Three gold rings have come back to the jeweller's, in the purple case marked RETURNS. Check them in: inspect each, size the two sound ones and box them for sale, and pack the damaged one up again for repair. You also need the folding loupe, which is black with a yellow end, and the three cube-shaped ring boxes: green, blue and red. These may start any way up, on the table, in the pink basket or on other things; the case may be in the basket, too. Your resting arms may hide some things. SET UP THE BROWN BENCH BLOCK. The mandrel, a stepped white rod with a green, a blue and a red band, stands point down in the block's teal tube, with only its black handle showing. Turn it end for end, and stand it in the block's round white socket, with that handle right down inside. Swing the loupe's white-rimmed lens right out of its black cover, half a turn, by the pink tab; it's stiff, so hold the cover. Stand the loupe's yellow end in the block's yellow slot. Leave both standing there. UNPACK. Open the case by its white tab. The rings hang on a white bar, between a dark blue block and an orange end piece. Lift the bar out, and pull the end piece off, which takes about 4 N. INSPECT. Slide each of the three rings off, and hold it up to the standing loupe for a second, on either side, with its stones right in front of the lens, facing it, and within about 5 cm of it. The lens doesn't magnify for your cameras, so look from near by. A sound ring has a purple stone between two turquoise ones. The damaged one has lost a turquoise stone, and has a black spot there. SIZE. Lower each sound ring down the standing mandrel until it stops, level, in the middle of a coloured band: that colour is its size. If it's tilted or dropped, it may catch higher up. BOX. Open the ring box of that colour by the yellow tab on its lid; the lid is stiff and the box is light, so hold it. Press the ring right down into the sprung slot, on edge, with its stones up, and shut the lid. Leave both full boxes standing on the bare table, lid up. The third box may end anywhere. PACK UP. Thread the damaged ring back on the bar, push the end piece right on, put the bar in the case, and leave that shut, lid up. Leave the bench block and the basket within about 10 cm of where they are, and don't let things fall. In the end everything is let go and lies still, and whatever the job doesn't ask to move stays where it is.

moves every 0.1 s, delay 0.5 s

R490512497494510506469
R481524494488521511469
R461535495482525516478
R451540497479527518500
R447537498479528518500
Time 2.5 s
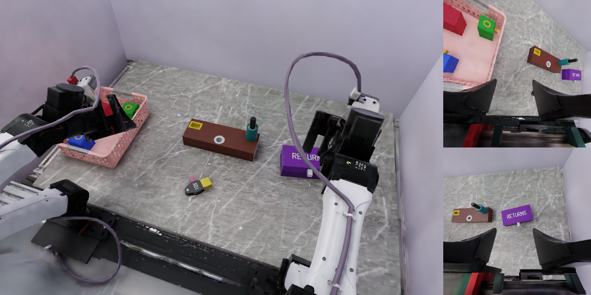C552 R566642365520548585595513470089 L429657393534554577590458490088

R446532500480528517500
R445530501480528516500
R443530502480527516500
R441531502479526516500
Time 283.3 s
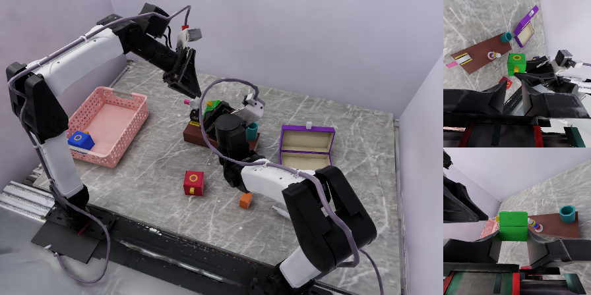C552 R495650398492513599577563498054 L485636403580561498548435440036

L517510498500503499500
L517510500500503499500
L516512502
L514510503
L514508503
L513508502
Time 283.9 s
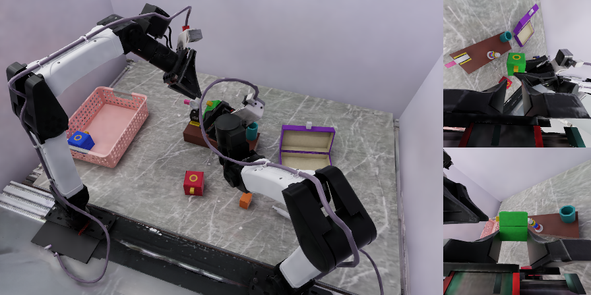C552 R495650398492513599577563498054 L486637402579561497547436440036

L513511502
L513512503499499500500
L511512504
L509510504
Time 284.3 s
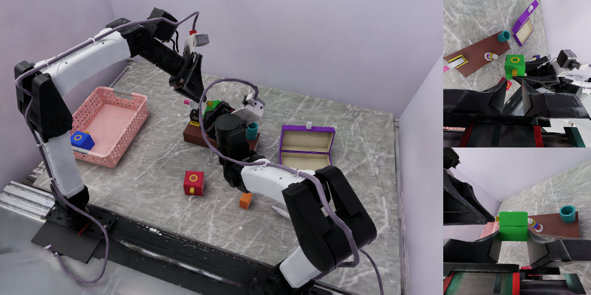C552 R495650398492513599577563498054 L489639402579561495546435439036

L507507505
L506504504
L505504504
L505504504
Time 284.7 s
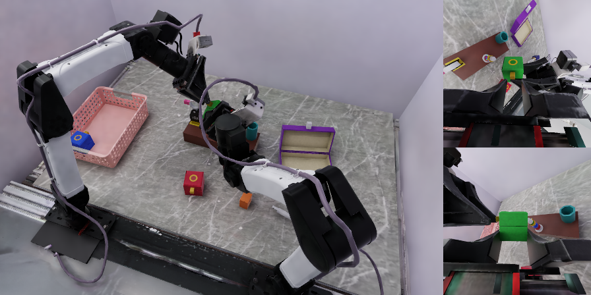C552 R495650398492513599577563498054 L491640401580560494544435438036

L504505504
L503505503
L501504502
hold
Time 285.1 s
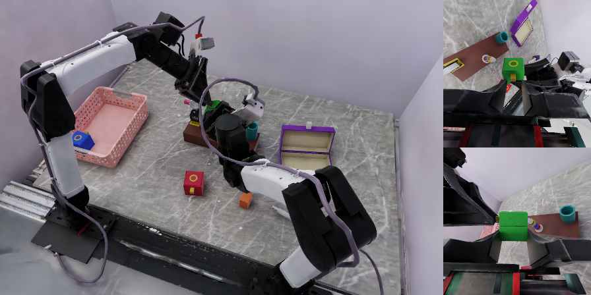C552 R495650398492513599577563498054 L492641401579560493544435438036

hold
hold
hold
L499499499500500500464
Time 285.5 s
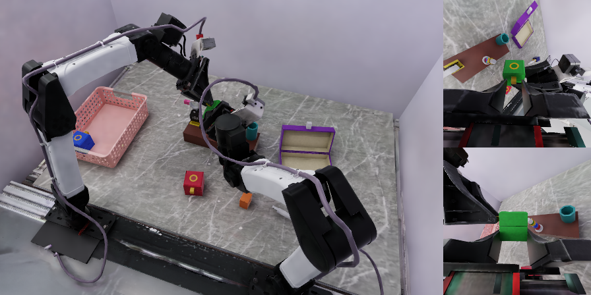C552 R495650398492513599577563498054 L493642402580560495545435439036

L500499499500500500464
L500499499500500500477
L500499499500501500489
L500499499500501500489
L500499499500501500489
